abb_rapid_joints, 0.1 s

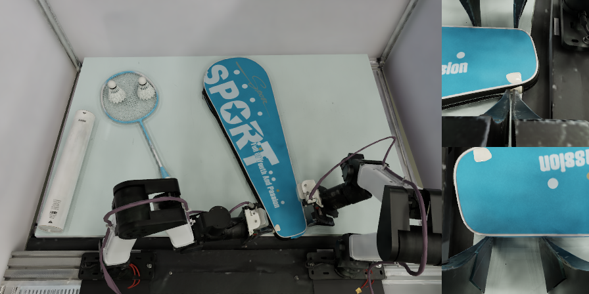R joints -6 78 29 -54 -46 -107, 142 -219 19, -8 73 -68, 99 11 0, 56. L joints -75 115 26 75 5 0, 97 -109 26, 17 -96 -23, -99 -17 1, 0. Camera -183 3 947, 51 2 -86, 0 -100 -2
T_ROB_R: MoveAbsJ [-5.7,78.0,28.9,-53.8,-46.0,-107.3], vmax, fine, tool0;
T_ROB_R: g_MoveTo 56.3;
T_ROB_L: MoveAbsJ [-74.6,114.8,26.1,75.2,5.4,0.4], vmax, fine, tool0;
T_ROB_L: g_MoveTo 0.0;

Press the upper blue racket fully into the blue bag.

T_ROB_R: MoveAbsJ [-2.7,80.0,24.8,-49.3,-54.0,-107.1], vmax, fine, tool0;
T_ROB_R: g_MoveTo 56.6;
T_ROB_L: MoveAbsJ [-74.7,115.5,30.1,76.5,3.7,0.9], vmax, fine, tool0;
